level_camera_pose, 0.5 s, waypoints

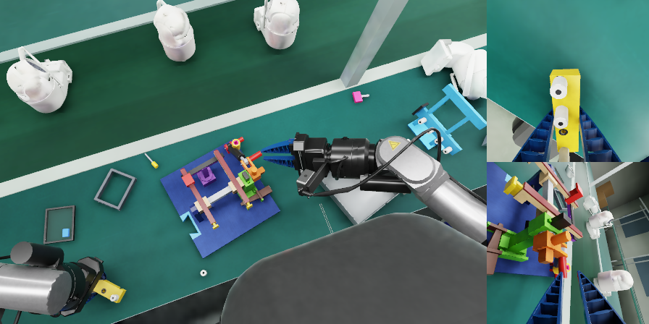R 58 744 283, -91 38 17, -28 -85 45, 19. L -342 838 -15, 0 100 0, 42 0 91, 30. Camera 878, 0 94 33, 100 0 0
R515686321409538517472415545019 L415710246500600500542500591030

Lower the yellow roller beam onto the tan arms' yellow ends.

L451691267516599506502494600001
